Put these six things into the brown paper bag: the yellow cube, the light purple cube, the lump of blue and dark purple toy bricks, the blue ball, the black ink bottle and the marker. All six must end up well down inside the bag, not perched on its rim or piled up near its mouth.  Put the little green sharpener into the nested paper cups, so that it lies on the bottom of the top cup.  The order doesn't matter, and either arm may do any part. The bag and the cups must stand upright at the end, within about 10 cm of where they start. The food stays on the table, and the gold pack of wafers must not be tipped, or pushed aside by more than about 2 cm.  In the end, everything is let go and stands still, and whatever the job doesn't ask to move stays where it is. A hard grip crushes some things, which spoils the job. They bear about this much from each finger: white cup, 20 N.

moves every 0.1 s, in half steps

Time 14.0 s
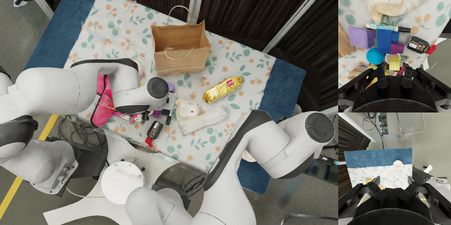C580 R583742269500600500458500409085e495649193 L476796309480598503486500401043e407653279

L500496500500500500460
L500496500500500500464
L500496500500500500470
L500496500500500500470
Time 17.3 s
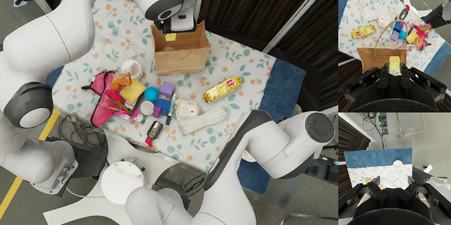C580 R583742269500600500458500409085e495649193 L503734363488599499402488487029e413662294

L506506509498506500490
L506506509
L507506508
L505506505
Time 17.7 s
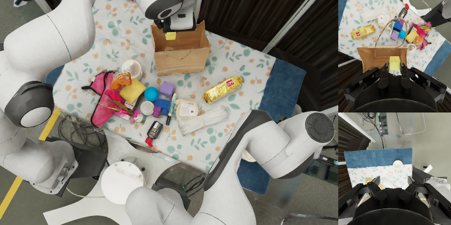C580 R583742269500600500458500409085e495649193 L503734364488599499401488489029e413662295

L504504501
L502502498
hold
L498496498
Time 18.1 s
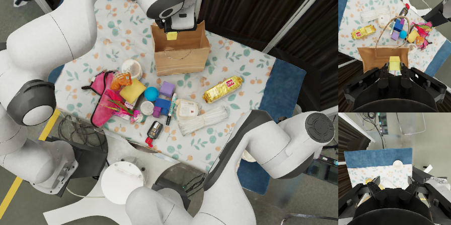C580 R583742269500600500458500409085e495649193 L504735365488599498401488490029e414663296

L497496497
L496498499
L494498499
L496500499
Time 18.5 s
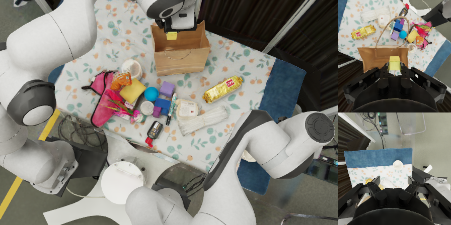C580 R583742269500600500458500409085e495649193 L504735364488599498401488490029e414663296

L496500499
hold
L500508500
L502518498
L504546499
L506572501
L506608501
L506632501
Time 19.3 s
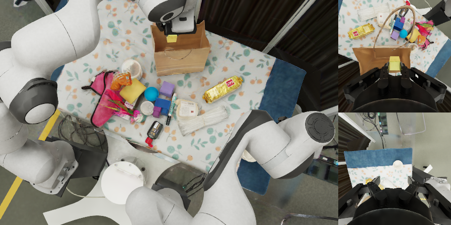C580 R583742269500600500458500409085e495649193 L504743365487599498401487491029e415665297

L504646499
L503648497
L501636494
L501622494
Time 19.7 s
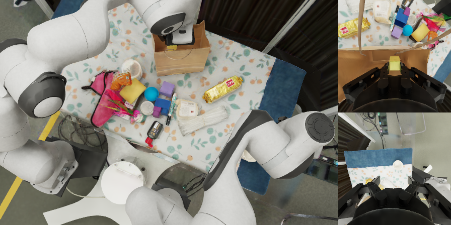C580 R583742269500600500458500409085e495649193 L504765365487599497401487492029e417668301

L501600494
L501582496
L497558493504496499515
L495540493504496499515
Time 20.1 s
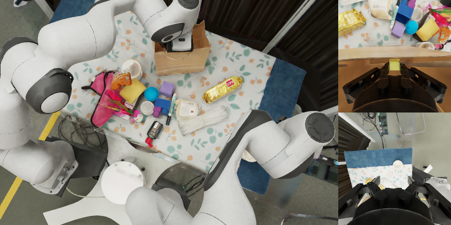C580 R583742269500600500458500409085e495649193 L504777365486599497401486492032e419671304

L495522493503496497515
L497512493503496497511
L497506495503494497500
L497506495503494497500
